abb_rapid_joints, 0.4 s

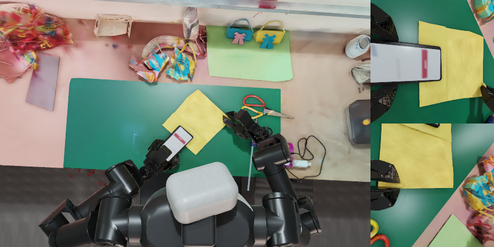R joints 18 -27 11 -124 6 49 38, 341 -147 25, 41 48 -77, 73 -68 -4, 9. L joints 26 49 -33 -136 28 45 15, 202 96 8, 43 -41 -81, -69 -73 0, 81. Camera 218 31 1486, 6 0 -100, 0 -100 0
T_ROB_R: MoveAbsJ [17.8,-27.0,11.4,-124.1,5.6,48.9,37.7], vmax, fine, tool0;
T_ROB_R: g_MoveTo 8.7;
T_ROB_L: MoveAbsJ [26.3,48.9,-32.8,-135.6,28.4,45.2,15.3], vmax, fine, tool0;
T_ROB_L: g_MoveTo 81.5;

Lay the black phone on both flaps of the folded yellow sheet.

T_ROB_R: MoveAbsJ [17.1,-27.3,9.1,-134.1,2.5,61.6,42.4], vmax, fine, tool0;
T_ROB_R: g_MoveTo 0.0;
T_ROB_L: g_MoveTo 40.6;
